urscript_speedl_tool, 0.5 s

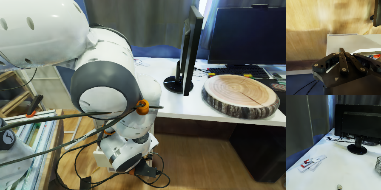R -18 756 448, -1 96 29, -99 -5 13, 0. Camera 500, 0 58 82, 100 0 0

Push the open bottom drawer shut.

speedl(in_tool([-0.111, 0.003, 0.045, 0.04, -0.19, -0.04]), a=5)
rq_move(255)
